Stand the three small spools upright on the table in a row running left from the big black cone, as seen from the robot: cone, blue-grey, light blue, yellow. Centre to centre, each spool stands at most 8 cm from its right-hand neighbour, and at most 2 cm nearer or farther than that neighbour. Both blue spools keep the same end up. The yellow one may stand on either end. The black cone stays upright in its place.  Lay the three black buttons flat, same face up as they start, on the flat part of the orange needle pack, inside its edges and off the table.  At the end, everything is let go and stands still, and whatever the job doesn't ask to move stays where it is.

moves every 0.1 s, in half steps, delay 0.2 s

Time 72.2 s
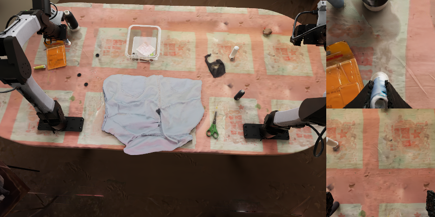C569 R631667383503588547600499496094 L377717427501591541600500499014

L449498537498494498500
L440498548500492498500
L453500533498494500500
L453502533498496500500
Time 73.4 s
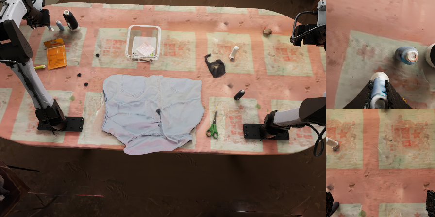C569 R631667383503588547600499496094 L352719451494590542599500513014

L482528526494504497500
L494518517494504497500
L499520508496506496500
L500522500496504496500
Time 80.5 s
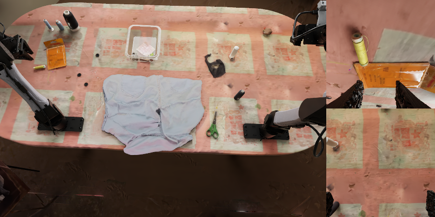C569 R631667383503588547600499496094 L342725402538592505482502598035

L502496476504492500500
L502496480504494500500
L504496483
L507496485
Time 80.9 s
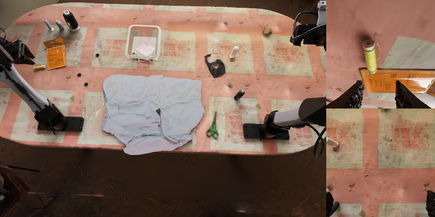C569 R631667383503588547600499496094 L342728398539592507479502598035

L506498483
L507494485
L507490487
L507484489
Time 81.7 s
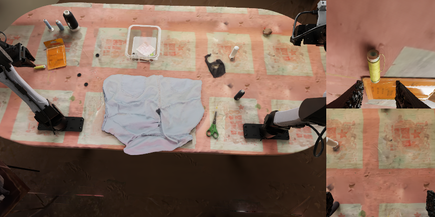C569 R631667383503588547600499496094 L342730397538592508477501597035

L507492493
L507498491
L507500493
L504500496
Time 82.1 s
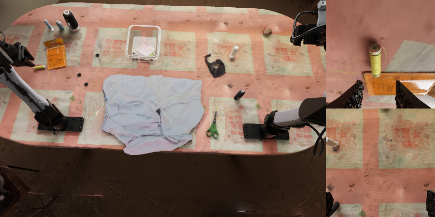C569 R631667383503588547600499496094 L342729396538592510477499597035

L504500496
L504498496
L504500496
L502500496
L502500498
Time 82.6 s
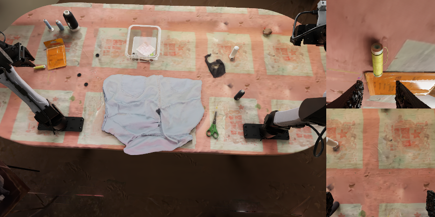C569 R631667383503588547600499496094 L343729396538592509477500597035

hold
hold
hold
L498512500
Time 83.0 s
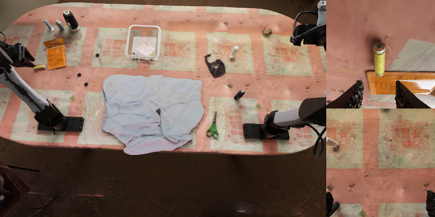C569 R631667383503588547600499496094 L343728395539592509477500597035

L498522500
L496534500
L494538503500498502500
L489540509
L487540511
L485536514
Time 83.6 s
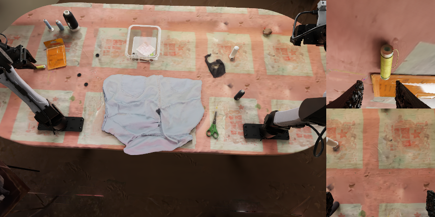C569 R631667383503588547600499496094 L344731394540591507477502597035

L487538511
L487540511
L489546509
L489546509
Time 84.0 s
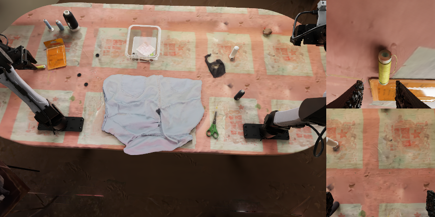C569 R631667383503588547600499496094 L344732394539592508477501597035

L491542507
L491536507
L491532507
L491530507
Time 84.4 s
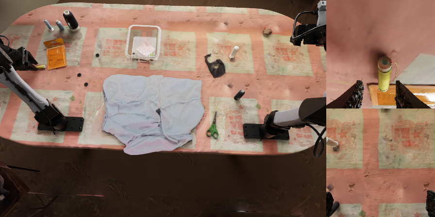C569 R631667383503588547600499496094 L344734394539592509477501597035

L491530507
L491530507
L492526505
L494516505
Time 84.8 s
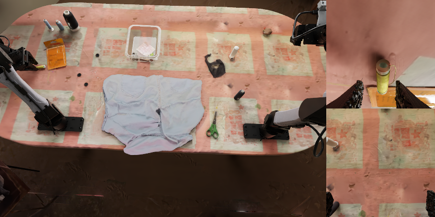C569 R631667383503588547600499496094 L343736395539592509477501597035

L494506503
L496502500
hold
hold
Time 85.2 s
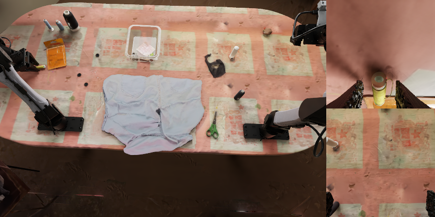C569 R631667383503588547600499496094 L343738395539592509477500597035

hold
L500500498498498500495
L500500498498498500495
L500500498500500500492
L500500498500500500492
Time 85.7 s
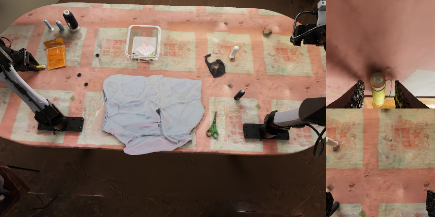C569 R631667383503588547600499496094 L342738395538592509476500597031

L500500498500500500492
L500500500500500500492
L502500500500500500492
L502500500500500500492
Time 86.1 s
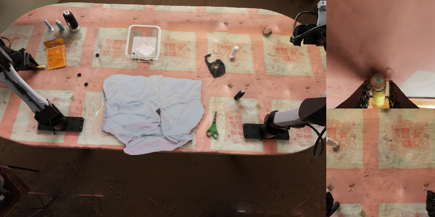C569 R631667383503588547600499496094 L342738395538592509476500597019

L502500500500500500493
L500500500500500500494
L502500500500500500495
L502500500500500500495
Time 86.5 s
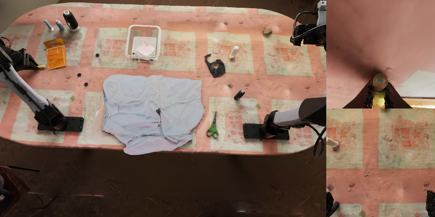C569 R631667383503588547600499496094 L342738395538592509476500597014

L502480500500500500506
L500460500
L500438502498504504500
L499414506499510508500
L493410515500518520500
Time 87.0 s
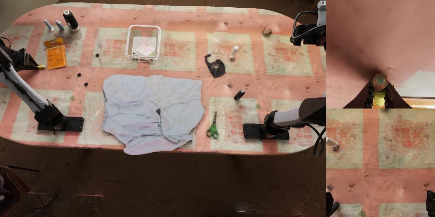C569 R631667383503588547600499496094 L342738395539592508476501597014

L498416518501526528500
L502428518499534534500
L498438520500540538500
L490444521500542540500
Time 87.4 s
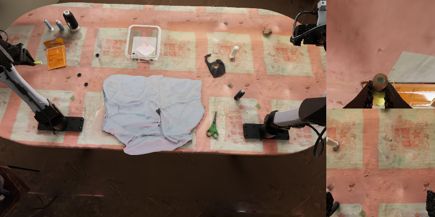C569 R631667383503588547600499496094 L341731397532595505482501598014

L486444523502542544500
L482442526506542546500
L481440530511542547500
L476442539517544549500
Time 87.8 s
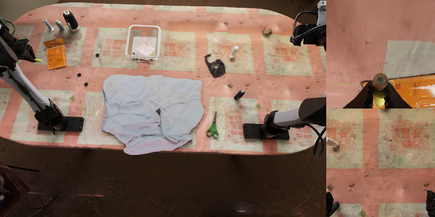C569 R631667383503588547600499496094 L343728400515599496503504600014

L474446543519544548500
L474454543519544548500
L476456543521544548500
L474456547523544548500
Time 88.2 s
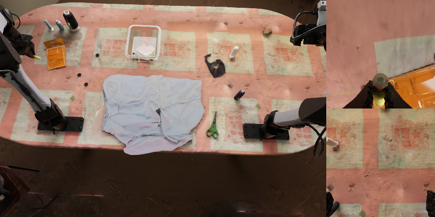C569 R631667383503588547600499496094 L342725404496600499523502597014

L473452553527544548500
L471448557531544547500
L472448561533544547500
L474446563537544547500
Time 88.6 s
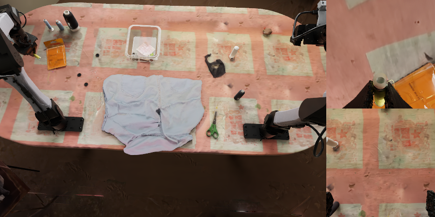C569 R631667383503588547600499496094 L341725406480598506541503591014

L475442569539544546500
L475440571543544546500
L473434577545544546500
L476432579547544546500
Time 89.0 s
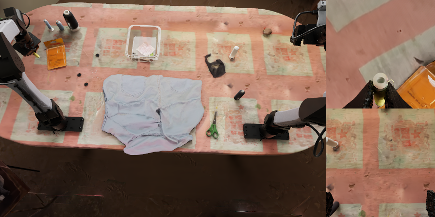C569 R631667383503588547600499496094 L340725409470593519556502583014

L476428583551546545500
L478424583552546543500
L480420586556546541500
L483414590560546536500
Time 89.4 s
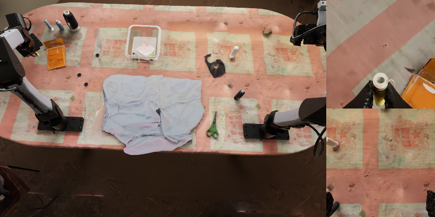C569 R631667383503588547600499496094 L339726414462584539573502568014

L483410590562546536500
L483406590564546534500
L485402594566548534500
L484402606565546532500
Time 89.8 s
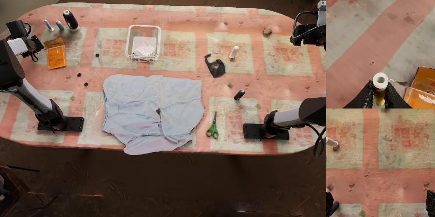C569 R631667383503588547600499496094 L337727420463573558584500554014

L487410612561544530500
L490422622551538525500
L488420628544530522500
L486406608540522520500
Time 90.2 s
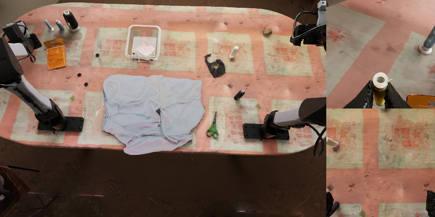C569 R631667383503588547600499496094 L336725429471559575592497538014

L485400598538516520500
L487412598532512517500
L485428616528510515500
L491436609525510514500
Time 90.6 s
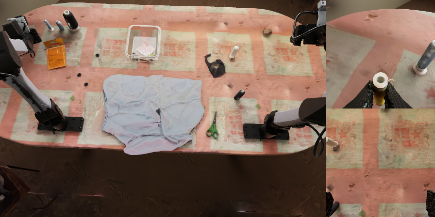C569 R631667383503588547600499496094 L333723440473552581594497534014

L496454587521508512500
L496468567519506512500
L497484551519504510500
L496486541521504512500
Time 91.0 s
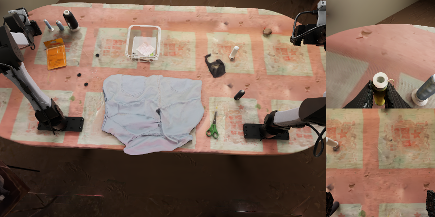C569 R631667383503588547600499496094 L332723450474550583595497531014

L496470537523504514500
L497462534525504514500
L499464530523504514500
L501474526521504512500
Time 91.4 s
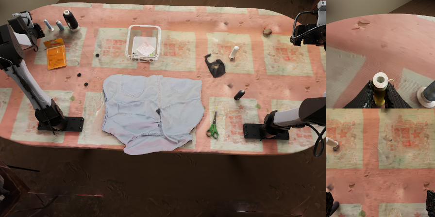C569 R631667383503588547600499496094 L332730452475551582595497531014

L500478522519504510500
L500476522517504510500
L502482520515504511500
L502488518513504509500
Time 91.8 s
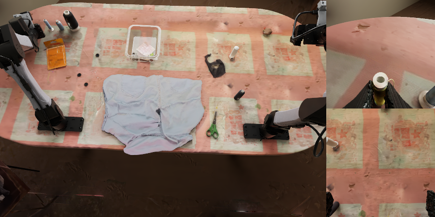C569 R631667383503588547600499496094 L331730453474548584595497531014

L504494516513504509500
L504494516511504509500
L503494514509504507500
L505494512507504507500
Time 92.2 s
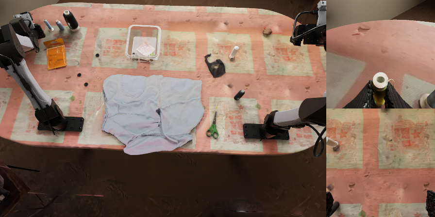C569 R631667383503588547600499496094 L331730453474545585595498531014

L505494512507504505500
L505494512507504505500
L505494512507504505500
L505494510505504506500
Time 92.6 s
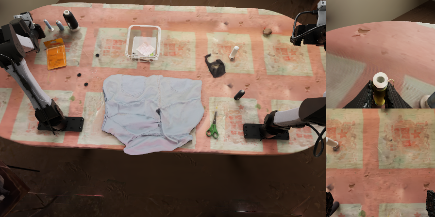C569 R631667383503588547600499496094 L331730454473544586595498531014

L507494507504504504500
L507494505
L505494506
L504496504
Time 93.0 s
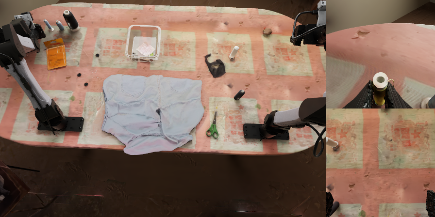C569 R631667383503588547600499496094 L331730454473542587595499530014

L504494504
L502494504
L502494502
L500494502
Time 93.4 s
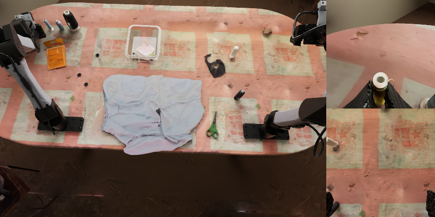C569 R631667383503588547600499496094 L332730455474542587596499529014

L500496502
L498496500
L498496500
L498496500
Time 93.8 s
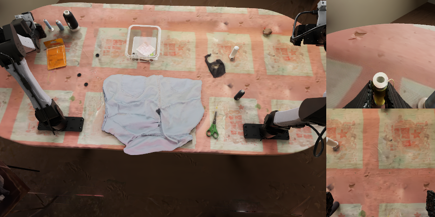C569 R631667383503588547600499496094 L332730455474542587596499529014

L498496500
L496496500
L498496500
L498496500500498502522
L498496500500498502522
L498496500500498502513
L498496500
L498496500
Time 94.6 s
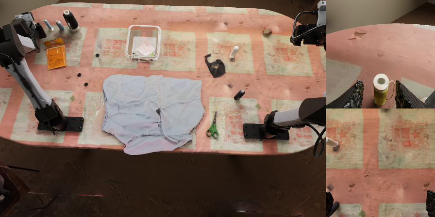C569 R631667383503588547600499496094 L332730455475542587596499529035

L498496500
L499478494
L501462488
L510438475498500500500
L515408468498502500500
L531400465492504499500
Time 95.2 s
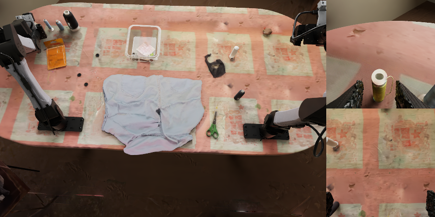C569 R631667383503588547600499496094 L333731453475544586596499528035

L546416461482508496500
L570462455465512491500
L583500448453514489500
L562516456459510490500
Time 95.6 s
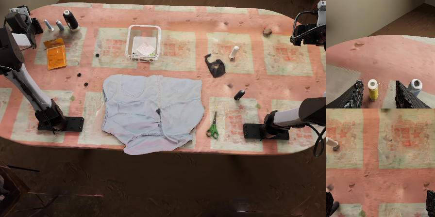C569 R631667383503588547600499496094 L339715450478545586597499525035

L560510456457510492500
L560496456457510494500
L547476467470508497500
L555466466470510497500
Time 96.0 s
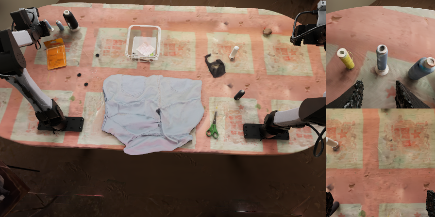C569 R631667383503588547600499496094 L351722444487565575598498518035

L558472458463512496500
L547476463470508497500
L556478456466510497500
L561480450462510498500
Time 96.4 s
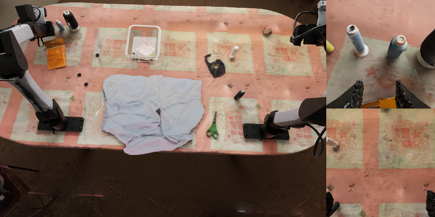C569 R631667383503588547600499496094 L361721441494575565599498512035

L548476459468508499500
L554478455466510499500
L557488446458510500500
L545490451464506500500
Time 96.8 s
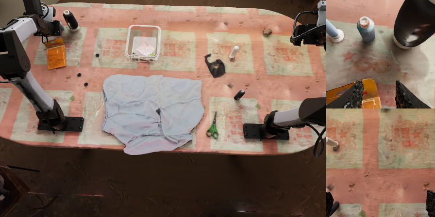C569 R631667383503588547600499496094 L370720437499584554600498505035

L555496448460508500500
L556516438450506501500
L545516445456504500500
L550516441454506501500
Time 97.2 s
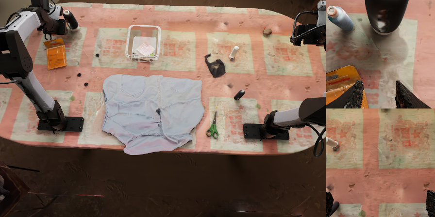C569 R631667383503588547600499496094 L380718434501591542600499498035

L554516432450504501500
L541510444456502502500
L550514439456504504500
L551516431454504504500
